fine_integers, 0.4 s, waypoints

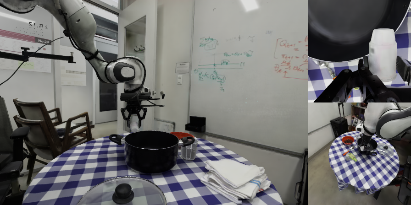R 655 165 138, 3 -1 -100, -92 40 -3, 43. Camera 360 -541 338, 50 86 -10, 87 -50 3
65521,16509,13787,-17159,26081,-349,4330

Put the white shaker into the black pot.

64271,10529,14332,-14832,27743,-23,251
